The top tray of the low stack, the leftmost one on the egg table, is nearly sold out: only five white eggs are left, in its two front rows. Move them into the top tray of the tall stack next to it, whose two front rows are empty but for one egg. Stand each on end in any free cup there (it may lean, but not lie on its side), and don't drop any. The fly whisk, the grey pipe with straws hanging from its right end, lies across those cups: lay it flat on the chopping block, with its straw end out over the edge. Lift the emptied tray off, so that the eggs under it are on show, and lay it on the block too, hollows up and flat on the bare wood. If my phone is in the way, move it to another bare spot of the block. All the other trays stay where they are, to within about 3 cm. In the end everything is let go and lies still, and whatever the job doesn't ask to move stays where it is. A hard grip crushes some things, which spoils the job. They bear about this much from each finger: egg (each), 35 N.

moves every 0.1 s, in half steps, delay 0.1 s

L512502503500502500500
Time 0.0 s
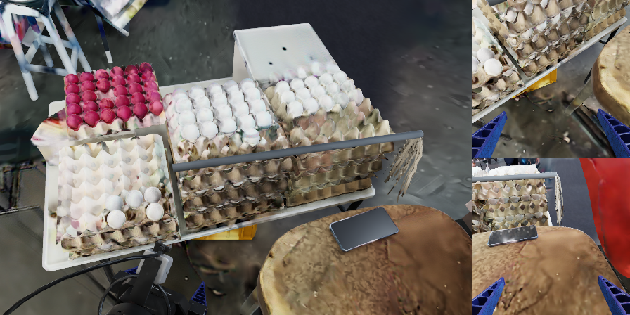C554 R643674287485529595599502514103e656623160 L485676306529560575594498465104e454647193

L522504509500506500500
L529504511500508500500
L526506509500508502500
L522504507
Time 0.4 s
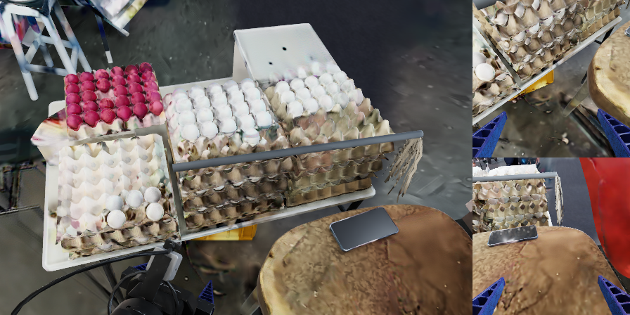C554 R643674287485529595599502514103e656623160 L489676308532560574592499461104e454648195

L520504509500506500500
L524504509500506500500
L526506509498506500500
L528506509498508500500
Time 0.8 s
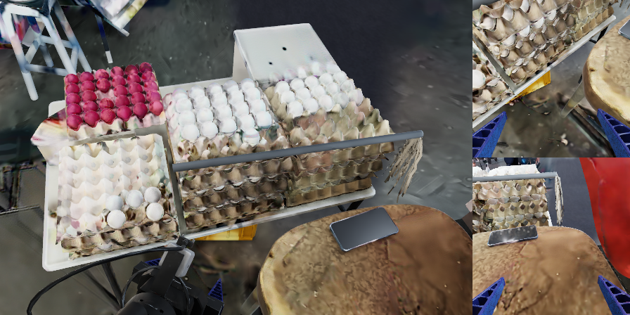C554 R643674287485529595599502514103e656623160 L494677309535560572590499457104e454649199

L525504511500506500500
L524506509500506502500
L526506509500506500500
L527506511500508500500
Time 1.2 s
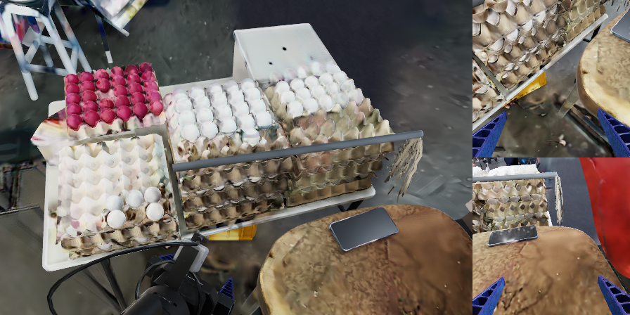C554 R643674287485529595599502514103e656623160 L500678311538560570588499453104e454651203

L525506511500508500500
L522504509500506502500
L524504509500506502500
L526504509500506500500
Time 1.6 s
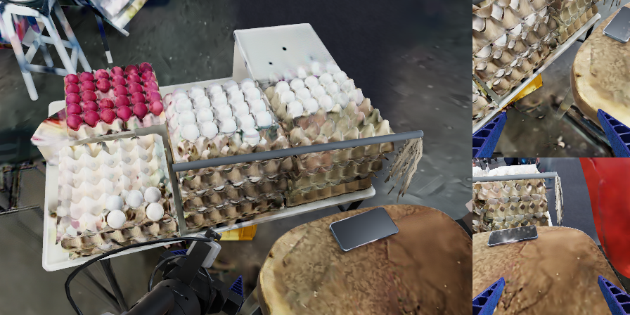C554 R643674287485529595599502514103e656623160 L505679313541560568586499449104e455652208

L527506511498506500500
L527506511498508500500
L524504509500506500500
L524506509500506500500
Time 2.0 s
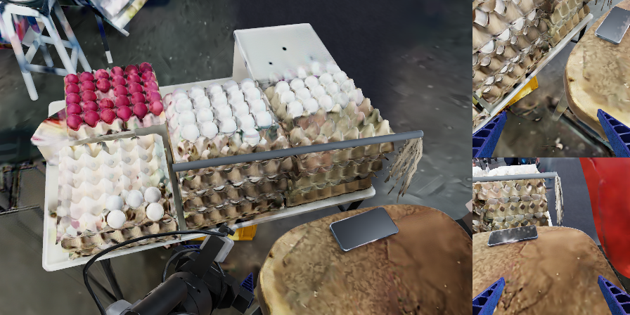C554 R643674287485529595599502514103e656623160 L510680315545561566583499444104e455654213

L526506509500506500500
L526506509500508502500
L526506509500508502500
L523506511500506500500
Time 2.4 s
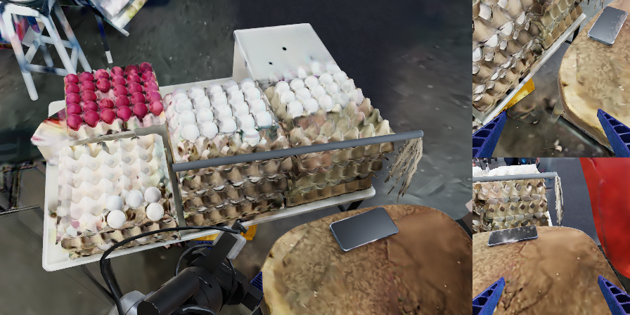C554 R643674287485529595599502514103e656623160 L516682317548561563580500440104e456655217

L524506509498506500500
L526504509498506500500
L529504511500506500500
L527506511500508500500
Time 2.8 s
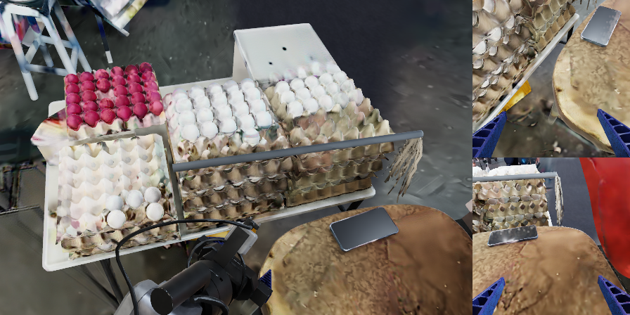C554 R643674287485529595599502514103e656623160 L521683319550562561577499437104e458656222

L524506509500508500500
L524504509500506500500
L527504511500506500500
L529504511500506500500
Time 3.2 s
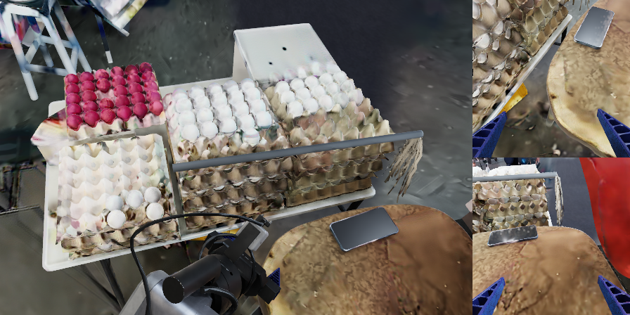C554 R643674287485529595599502514103e656623160 L526684321553562558574499433104e459656226

L526506509500506502500
L524506509500508502500
L524506509500508500500
L526504509498506500500
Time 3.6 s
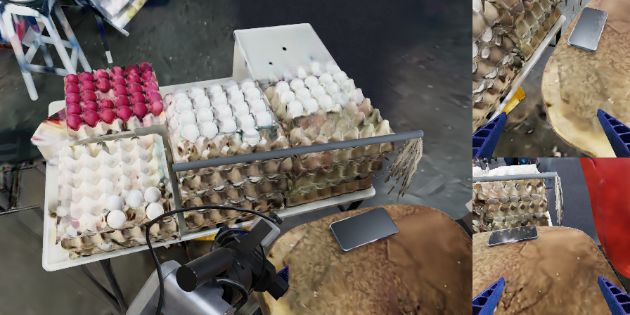C554 R643674287485529595599502514103e656623160 L531685323555562556571500429104e462657231

L530504509498506500500
L529504511500506500500
L524506509500506500500
L525504511500506500500
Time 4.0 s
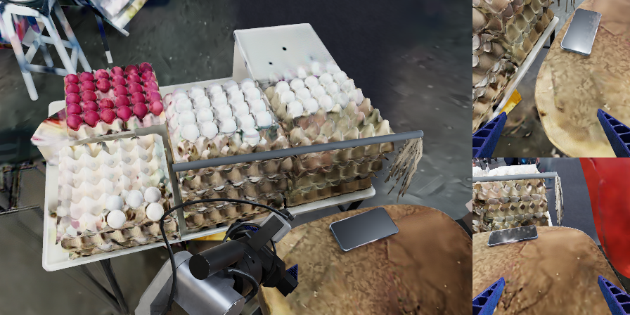C554 R643674287485529595599502514103e656623160 L537686324558563552567500426104e464657236

L529504511500508500500
L528504509500508500500
L528504509500506500500
L526504509500506500500
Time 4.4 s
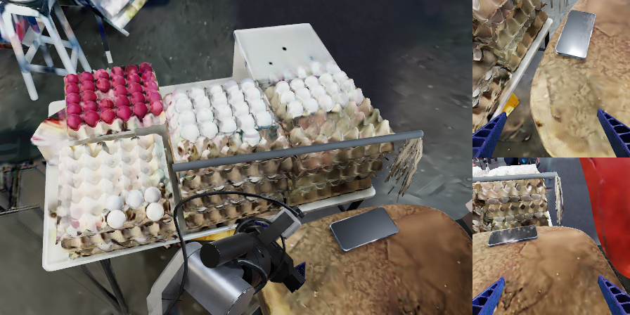C554 R643674287485529595599502514103e656623160 L542687326560563549564500423104e467657240

L527504511500506500500
L529504511500508498500
L530504509500508498500
L526506509498506500500
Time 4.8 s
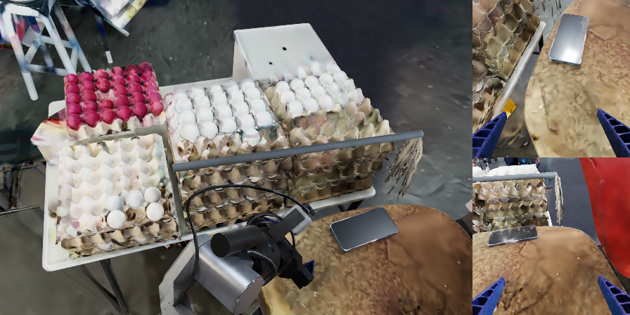C554 R643674287485529595599502514103e656623160 L548688328562563546560500420104e470657244

L526504509500506500500
L526504509500506500500
L526504509500506500500
L528504509500508500500
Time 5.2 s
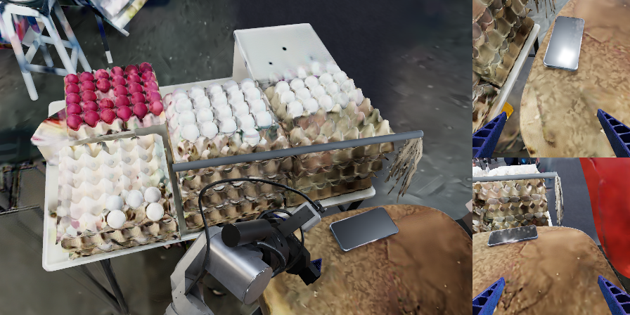C554 R643674287485529595599502514103e656623160 L553689330564563543556500417104e473657248

L528504509498508500500
L526504509
L526506509500506500500
L526508509500506500500
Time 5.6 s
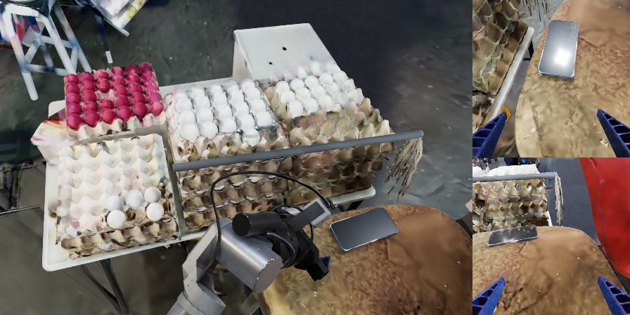C554 R643674287485529595599502514103e656623160 L558690332566564540552500415104e477656252

L527506511500506500500
L529506511500506500500
L525504511500504500500
L524506509500504500500
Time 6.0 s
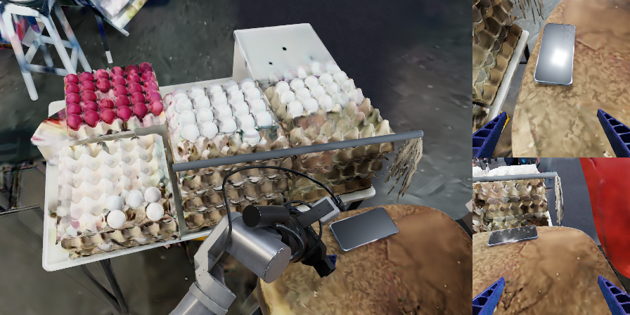C554 R643674287485529595599502514103e656623160 L563691334567564537548500413104e481655256

L526508509500506500500
L528508509
L527508511500504500500
L525508511
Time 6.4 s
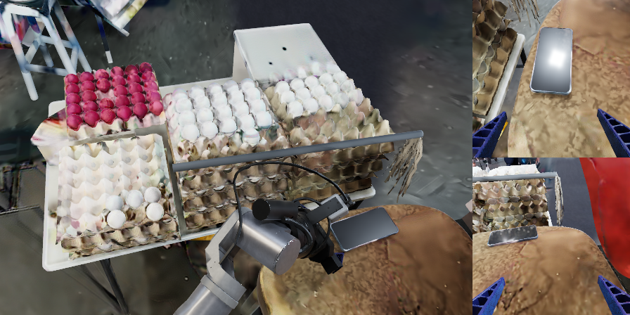C554 R643674287485529595599502514103e656623160 L569693336568564535545500411104e485654259

L525510511498504500500
L525510511
L525510511
L525512511500502500500
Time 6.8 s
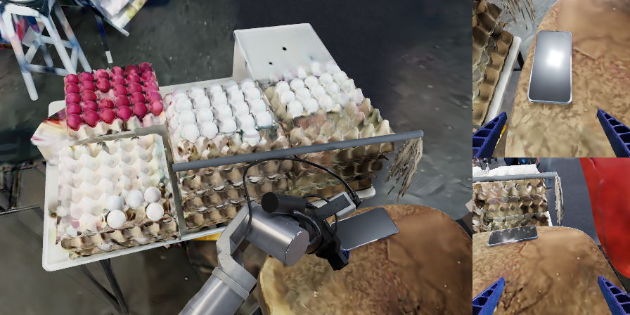C554 R643674287485529595599502514103e656623160 L573695338569564533543500410104e489653262

L523512511
L523510511500502498500
L522510509
L518510509
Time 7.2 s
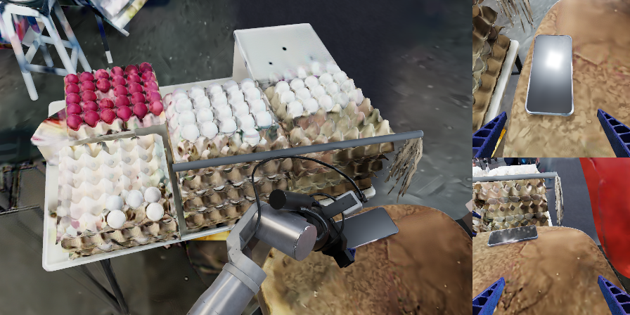C554 R643674287485529595599502514103e656623160 L578697340570564532542500409104e494652264

L518510507500502500500e509486518
L516508507e507484518
L510510510
L510508506
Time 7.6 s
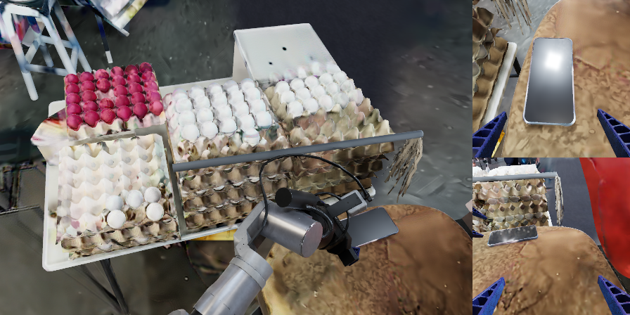C554 R643674287485529595599502514103e656623160 L581699342570564532541500409104e496650266

L512506503
L510506506
L512504503
L510504504e503488512
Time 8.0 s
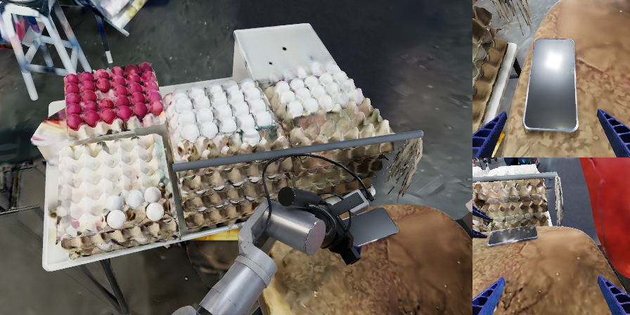C554 R643674287485529595599502514103e656623160 L583701343570564532541500409104e498649267

L510504504e501486514
L502506506
L506506504
L508504506
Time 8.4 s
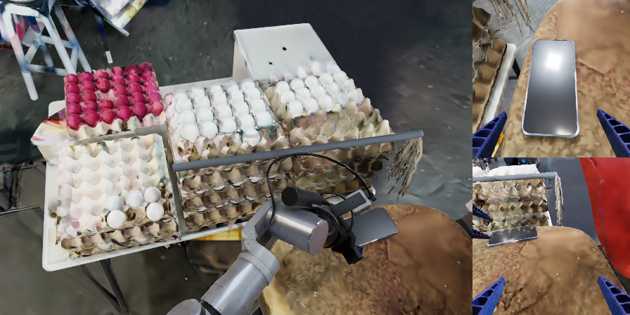C554 R643674287485529595599502514103e656623160 L585702344570564532541500409104e499647269

L510504504
L508504504
L508504504
L508504504e507486512
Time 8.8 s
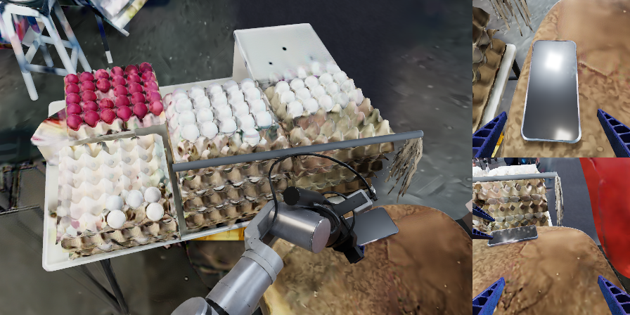C554 R643674287485529595599502514103e656623160 L586703345570564532541500409104e501646270

L510504504e505486512
L502504506
hold
hold
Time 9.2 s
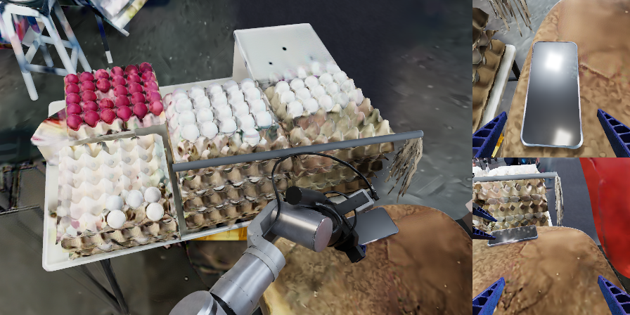C554 R643674287485529595599502514103e656623160 L587704345570564532541500409104e502645271

hold
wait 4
L502502500
L504506500
L506508500
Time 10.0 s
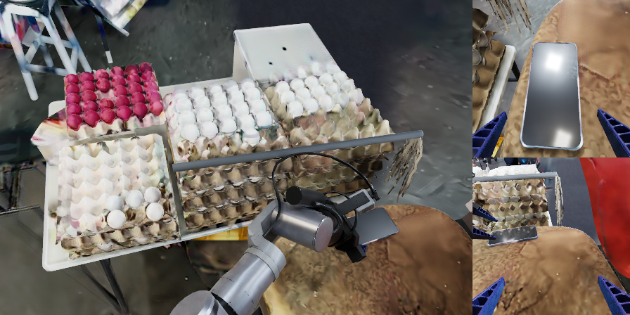C554 R643674287485529595599502514103e656623160 L588704345570564532541500409104e502644271

L506508500
L502506500
L502506502
L504508502e504490508
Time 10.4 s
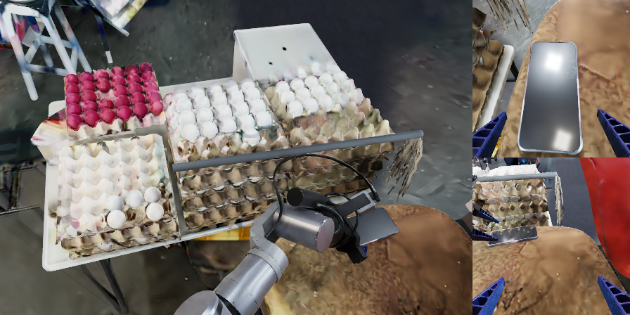C554 R643674287485529595599502514103e656623160 L589705345570564532541500409104e504644271

L506506500e504488510
L500510502
L498506502
L502506502
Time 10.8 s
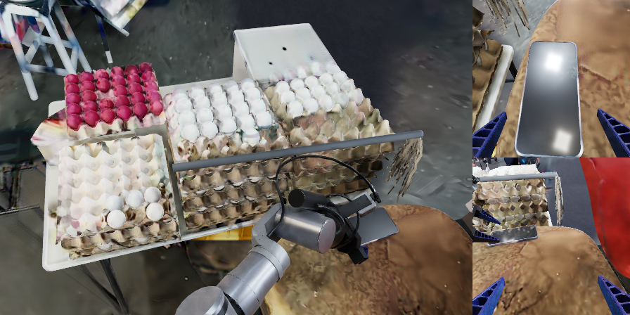C554 R643674287485529595599502514103e656623160 L590707346570564532541500409104e504643272

L502508502
L504508500
L502506502
L504506502
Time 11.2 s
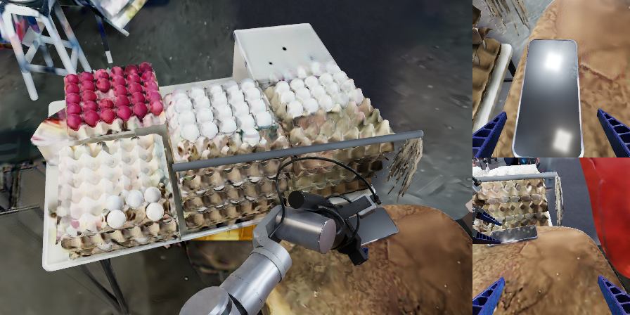C554 R643674287485529595599502514103e656623160 L590708345570564531541500409104e506643272

L502508502
L502508502e506490508
L500506502e504488508
L494510504
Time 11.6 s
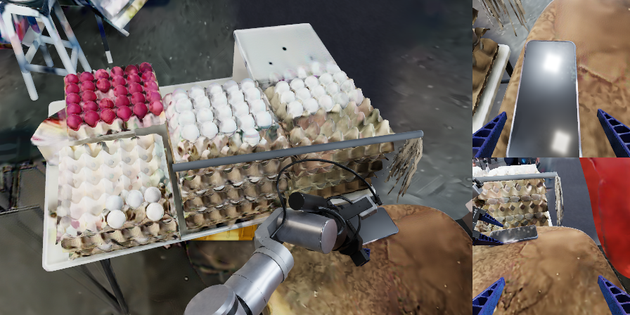C554 R643674287485529595599502514103e656623160 L592710345571564531541499409104e507642272

L496512502
L500510500
L500506502
L500504502
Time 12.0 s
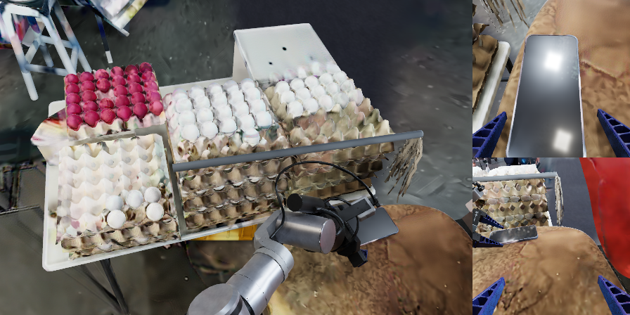C554 R643674287485529595599502514103e656623160 L591712346570564531541500409104e508642273

L500506502
L500506500
L500504500
L500504500e502490508
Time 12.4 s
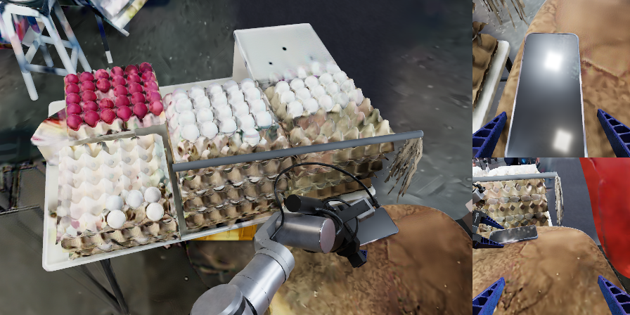C554 R643674287485529595599502514103e656623160 L591713346570564532541500409104e509642273

L500506500e504488508
L492508504
L494506502
L498506500
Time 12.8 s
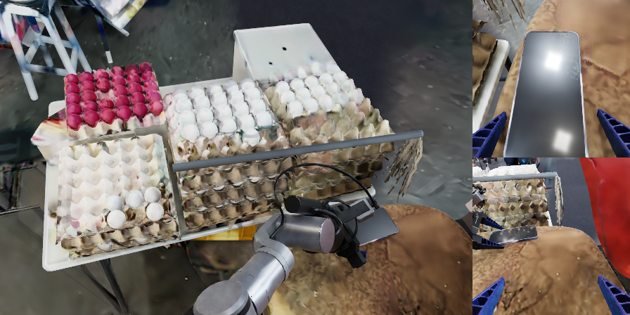C554 R643674287485529595599502514103e656623160 L591714346570564532541500409104e510641273

L500506500
L500502502500500500460
L498500500500500502460
L498500500498500500460
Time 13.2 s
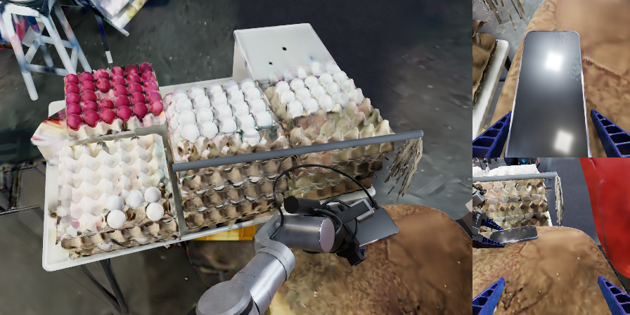C554 R643674287485529595599502514103e656623160 L591714346570564532541500409086e511640273

L498502500500502500460
L498502500500500500460
L498502500500500500460
hold
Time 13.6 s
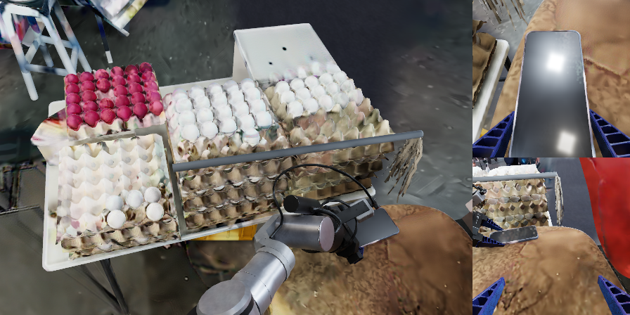C554 R643674287485529595599502514103e656623160 L591714346570564531540500409082e510640273

L496488496
L494476494
L498464492
L500460490
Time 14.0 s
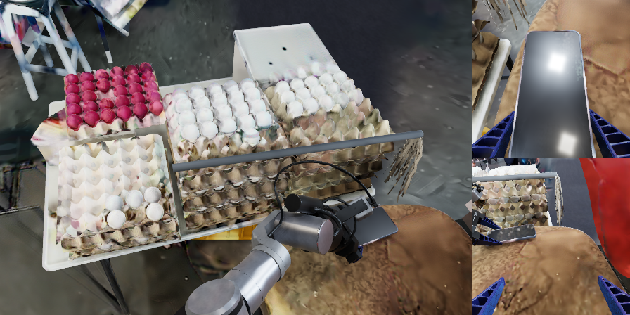C554 R643674287485529595599502514103e656623160 L590711345570564531542499409082e506640274

L500474494
L502490498
hold
hold
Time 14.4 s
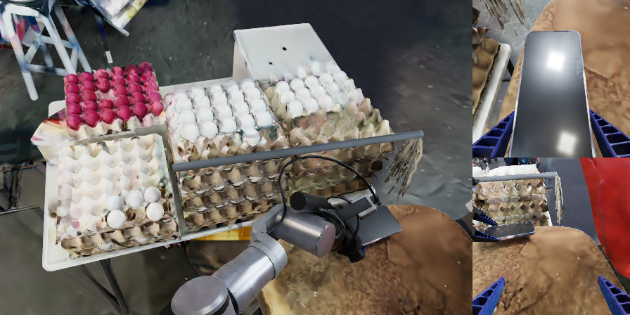C554 R643674287485529595599502514103e656623160 L590707344570564531541500409082e501640275

hold
L494498492
L485498483
L483500477
L485500475500504500490
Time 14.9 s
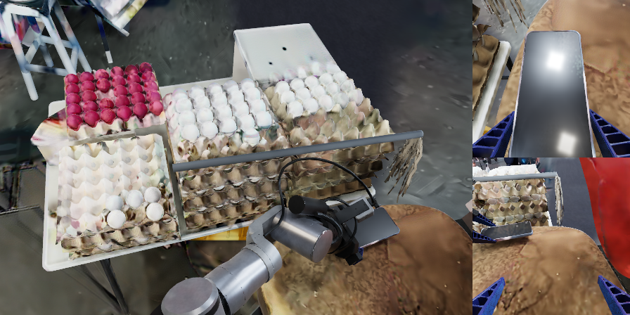C554 R643674287485529595599502514103e656623160 L587707342570564531541500409082e497641274

L491498482
L487498483
L485498479
L483502477
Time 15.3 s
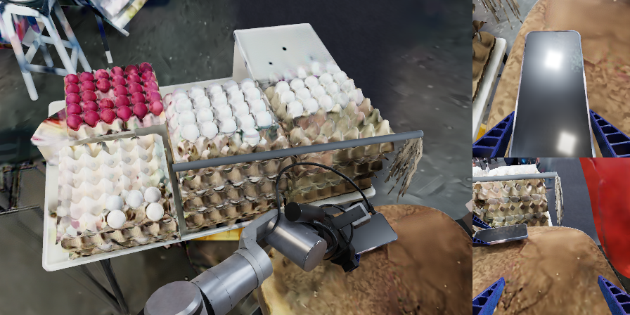C554 R643674287485529595599502514103e656623160 L584707338570564530539500408082e491642273

L485500477
L487498481500502500490
L487498481
L485498477500502498490
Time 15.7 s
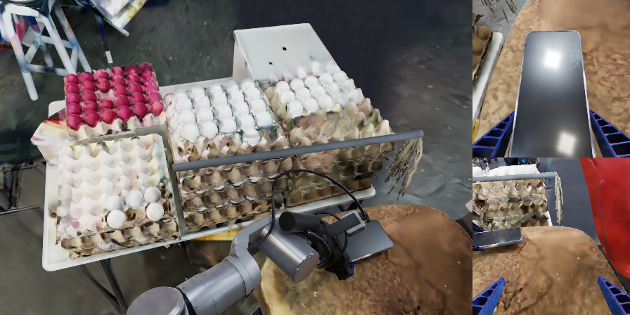C554 R643674287485529595599502514103e656623160 L581707334570565530539500408082e485642271

L483500475
L483498477500502500490
L487496481
L487500481
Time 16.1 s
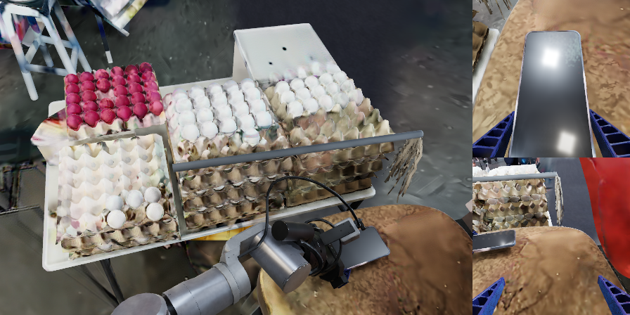C554 R643674287485529595599502514103e656623160 L577707329571565529538500407082e479643269

L485500479500502500490
L483500477
L483498477500502500490
L485498481
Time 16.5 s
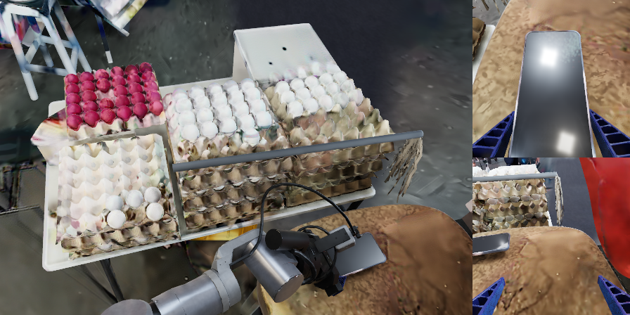C554 R643674287485529595599502514103e656623160 L574707324571565528537500407082e475643266

L485498483
L485498479502502498490e479508481
L485498477
L483498479
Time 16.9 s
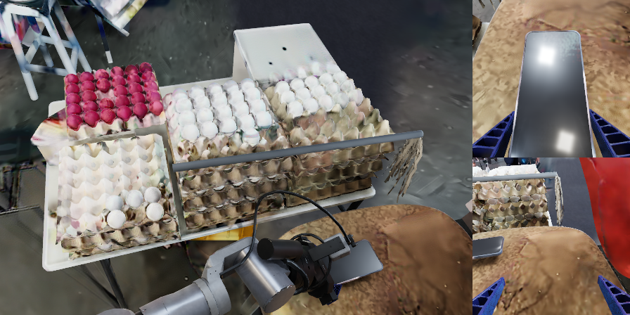C554 R643674287485529595599502514103e656623160 L571707320572564527535500406082e470644263

L485498483
L485498483500502500490
L483496481
L483496479
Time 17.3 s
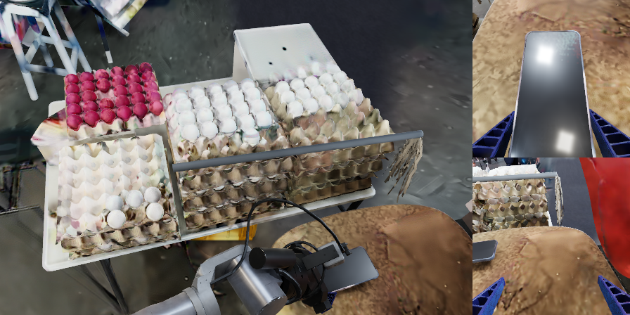C554 R643674287485529595599502514103e656623160 L567707316572565526535500406082e466643260

L485498477500502498490
L487496483
L485498483
L485496479
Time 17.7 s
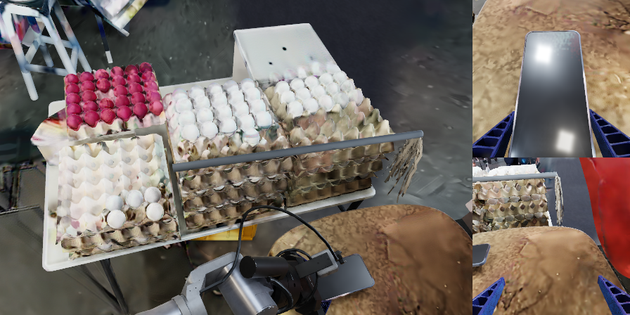C554 R643674287485529595599502514103e656623160 L563707311572564526534500406082e462642258

L483498479500502500490
L485496479
L487498481
L489500482
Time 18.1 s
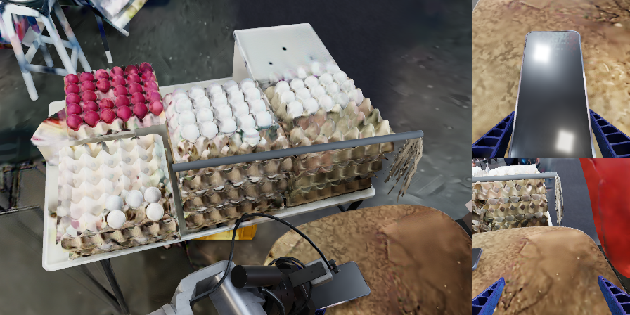C554 R643674287485529595599502514103e656623160 L560707307572565525533500405082e458641255

L489502486
L489504486500502498490
L489504488
L489504488e491504484
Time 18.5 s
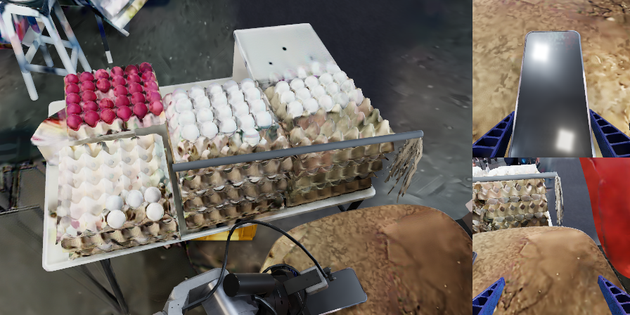C554 R643674287485529595599502514103e656623160 L557708304573564524532500405082e455641252

L491504488e493506484
L496502490
L498500492
L496502496
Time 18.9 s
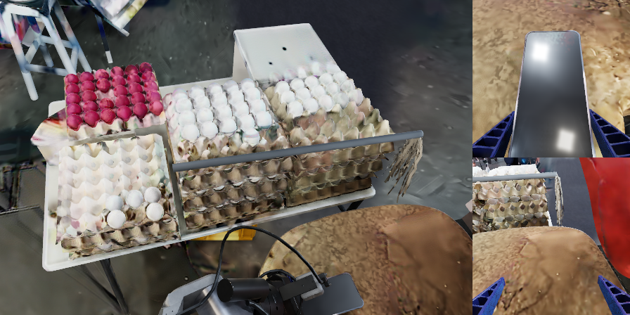C554 R643674287485529595599502514103e656623160 L556709301573564524531499405082e454641250

L498504498
L498508498
L498510498
L498508498
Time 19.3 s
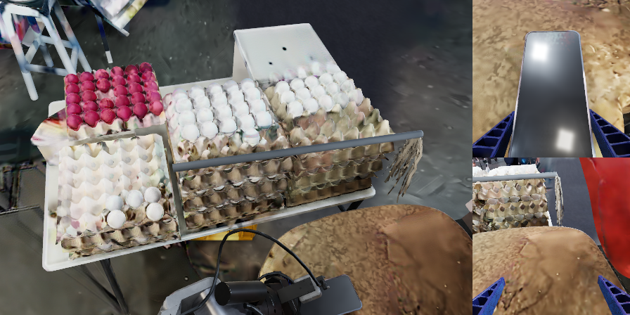C554 R643674287485529595599502514103e656623160 L555710300573564524532500405082e453641249

L500508496
L498508496
L498508496
L498508498
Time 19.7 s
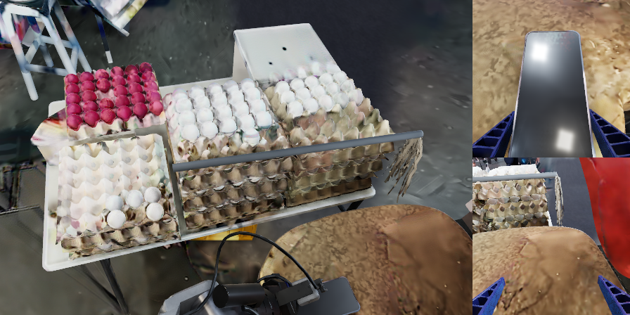C554 R643674287485529595599502514103e656623160 L554712300573564524531500405082e453642248

L498510496
L500510496
L502506498
hold
